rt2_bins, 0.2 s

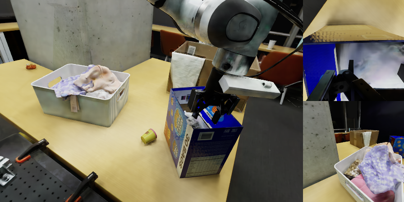R 614 -354 226, -9 10 -99, -68 72 14, 70. Camera 173 -424 544, 72 43 -54, 55 -83 7

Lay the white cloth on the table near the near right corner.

0 133 126 119 120 120 128 53
